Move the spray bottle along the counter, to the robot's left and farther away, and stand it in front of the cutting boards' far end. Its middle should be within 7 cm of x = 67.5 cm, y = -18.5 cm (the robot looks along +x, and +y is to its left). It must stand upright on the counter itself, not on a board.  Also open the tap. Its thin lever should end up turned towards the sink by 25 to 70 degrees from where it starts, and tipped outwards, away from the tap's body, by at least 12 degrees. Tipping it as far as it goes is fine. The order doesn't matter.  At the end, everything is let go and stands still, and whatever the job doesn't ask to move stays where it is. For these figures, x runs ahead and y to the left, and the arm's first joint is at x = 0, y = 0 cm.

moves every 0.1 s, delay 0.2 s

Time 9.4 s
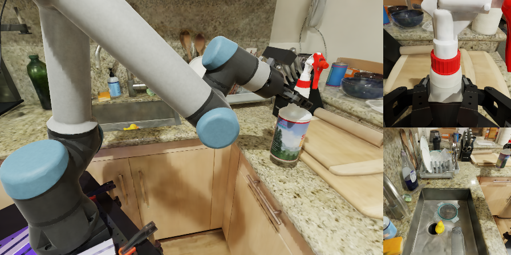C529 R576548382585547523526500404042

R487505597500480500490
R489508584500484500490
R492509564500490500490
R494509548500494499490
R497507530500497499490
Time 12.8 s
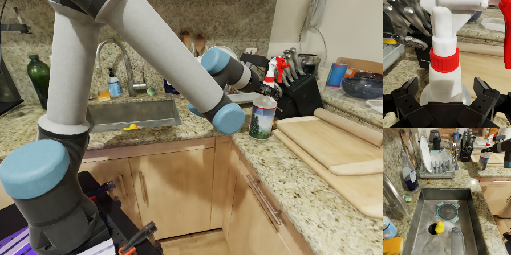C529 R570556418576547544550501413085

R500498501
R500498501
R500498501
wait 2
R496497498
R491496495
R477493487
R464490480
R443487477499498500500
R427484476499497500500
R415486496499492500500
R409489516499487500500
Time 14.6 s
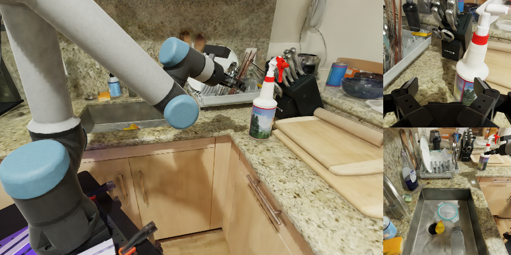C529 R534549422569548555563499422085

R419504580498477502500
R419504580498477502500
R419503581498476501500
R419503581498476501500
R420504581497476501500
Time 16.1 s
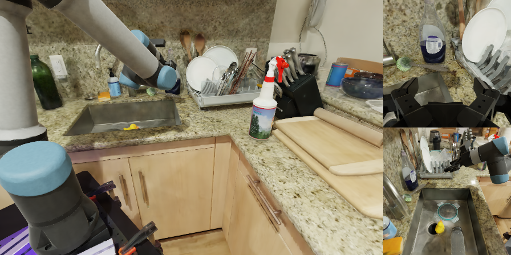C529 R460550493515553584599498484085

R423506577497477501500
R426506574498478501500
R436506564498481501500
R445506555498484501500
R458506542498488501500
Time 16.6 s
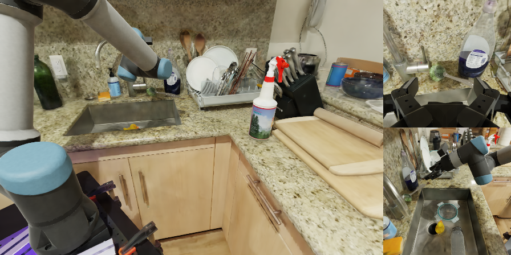C529 R437550516494555583600499507085

R468506532498491501500
R480506521499494501500
R488506512499496501500
R494505507
R497505503
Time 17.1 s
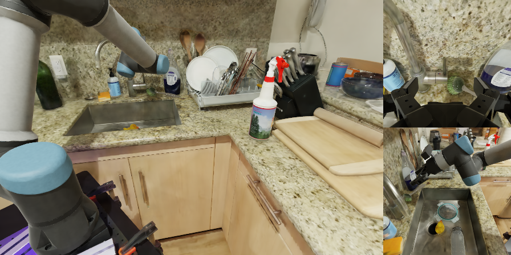C529 R426550526485555582598500518085

R498505502
R499506501
R499505501
R500504501
R500503500
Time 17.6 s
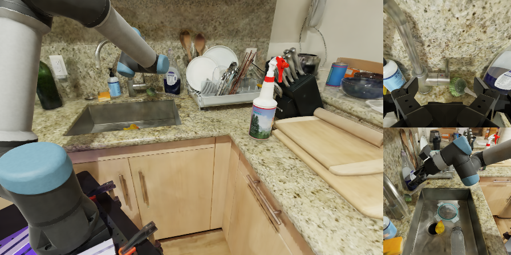C529 R425551527484556582598500519085

hold
hold
hold
hold
R500501504499501499460
R499504508499501499460
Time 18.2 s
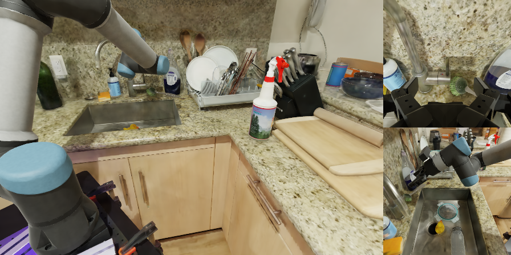C529 R425552527484556581598501519085

R498511519496501499460
R496518529495501499460
R494527542492501499466
R492534552490501498481
R492537556490501498491
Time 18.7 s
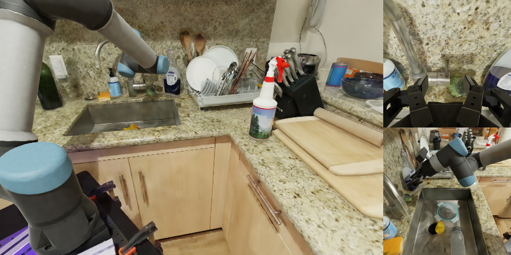C529 R424555532485559580598500519045

R492538556491501498492
R493536551493501499500
R493534545495500499500
R495527535497500500500
R496521526
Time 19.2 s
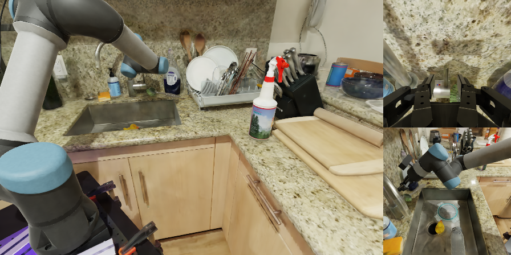C529 R421565548487566574598500518036

R497514517499500500464
R498508510500500500464
R499504505500501500464
R500502502
R500501501500501500479
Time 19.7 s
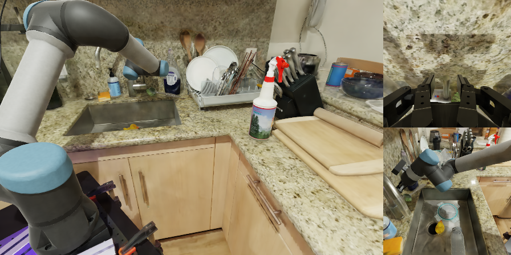C529 R420571554486567573598500518021

R500500501500500500491
R500500501500500500491
R501501499500500501491
R502501497501500503491
R504502494502500506491
R506502491503499509491
R508504487503498512491
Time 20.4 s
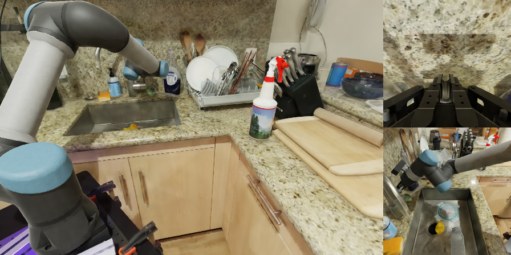C529 R420571554486566574598501517009

R509505485504497514491
R510507484504495516491
R510509483505494516491
R510510484505492516491
R509511484506491515491
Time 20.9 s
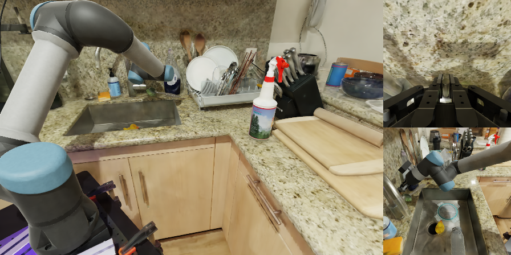C529 R423572551475561576597514521009

R508512486506490514491
R508512488506489512491
R507511490505490510491
R506510492504491508491
R504508494502493505491
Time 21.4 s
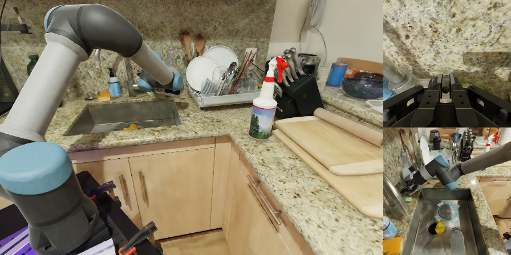C529 R425574547460551576591526531009

R503506495501496503491
R502504497501498502491
R502503498
R502502498
R502502498
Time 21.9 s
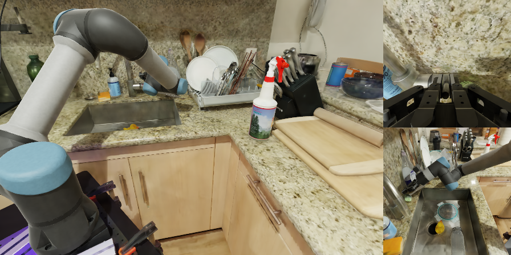C529 R426576546453548575588529537009

R502502498
R502502498
R502502498
R502502499499500500540
R502501499499500500540
R503499496499500500540
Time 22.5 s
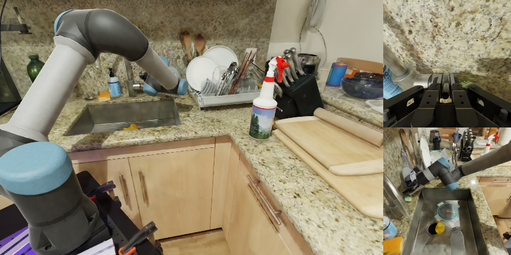C529 R426576546453547575588529537009

R505495493499500500540
R509486485500500500540
R513476478500500500540
R518466470500500500536
R521459464500500500535
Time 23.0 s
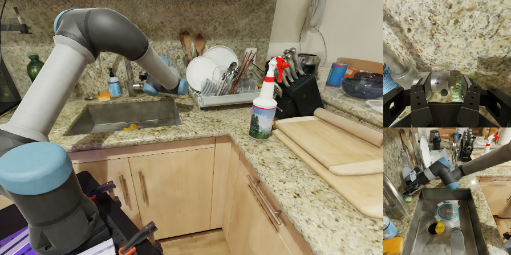C529 R427576544453548574588529537050

R521458464501500500523
R520460465501500500509
R516467472
R512473478
R508481485
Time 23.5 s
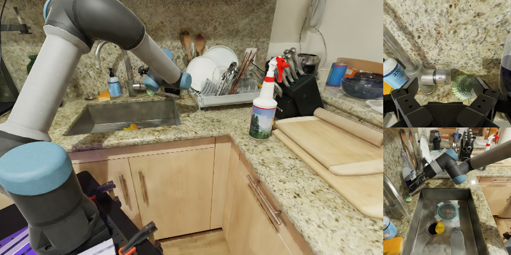C529 R433565534453548574588530537085

R504486490
R502490494
R501492496
R500494498
R500494498
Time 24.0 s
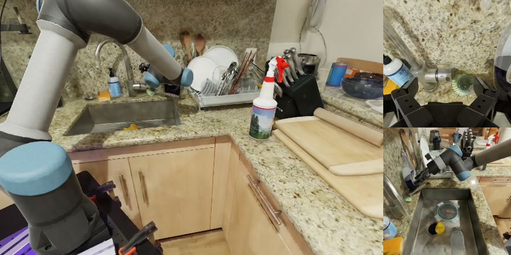C529 R435562531453548574588530537085

R500495499
R500496499
R500498500
hold
hold
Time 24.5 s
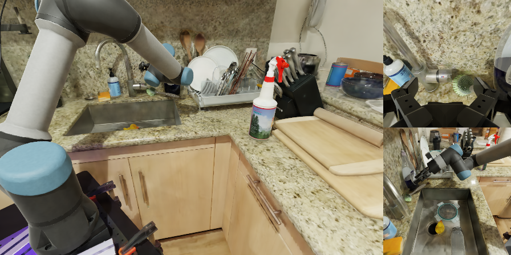C529 R435560531453547574588529537085

hold
hold
hold
hold
hold
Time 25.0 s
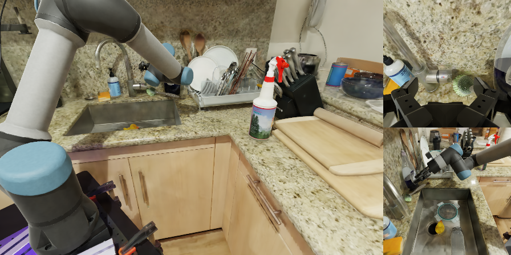C529 R435560531453547574588529537085

hold
hold
hold
hold
hold
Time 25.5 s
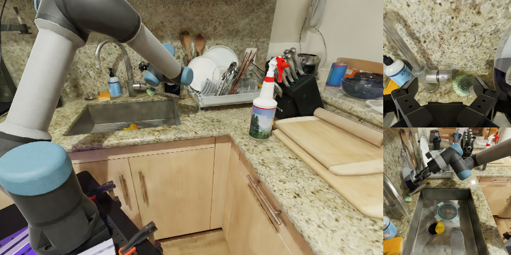C529 R435560531453547574588529537085

hold
hold
hold
hold
hold
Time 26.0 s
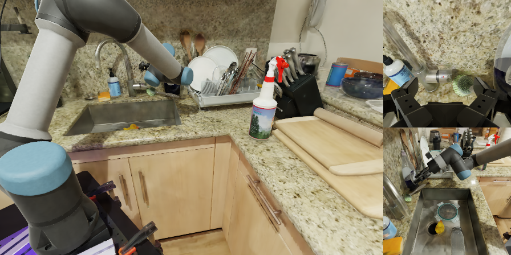C529 R435561531453547574588529537085

done
